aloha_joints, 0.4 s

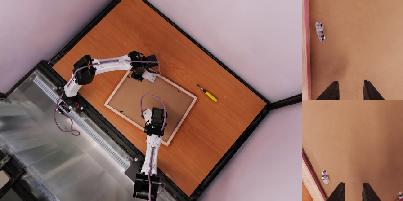R joints 33 76 49 -50 0 -48, 216 -166 80, 18 12 -98, 97 -17 16, 15. L joints -30 123 100 -63 0 41, 371 84 58, 6 -4 -100, -95 -31 -5, 22. Camera 110 -227 1357, 14 13 -98, 67 -74 0
[-0.530, 2.152, 1.752, -1.097, 0.000, 0.722, 0.26, 0.580, 1.332, 0.856, -0.872, 0.007, -0.842, 0.17]

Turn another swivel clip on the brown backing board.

[-0.477, 1.823, 1.384, -0.961, -0.005, 0.784, 0.34, 0.449, 1.758, 1.330, -0.912, 0.004, -0.240, 0.27]
